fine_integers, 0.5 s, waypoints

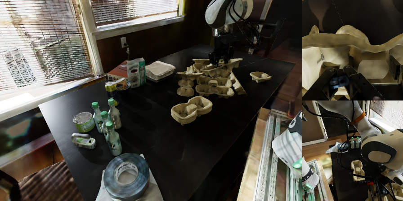R 355 -327 200, -20 -2 -98, 57 81 -13, 57. Camera 199 506 540, 50 -64 -58, -80 -59 -4
35542,-32667,20000,-9019,-28104,1221,5666

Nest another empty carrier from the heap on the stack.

39354,-12991,15298,-6772,-32135,507,1624
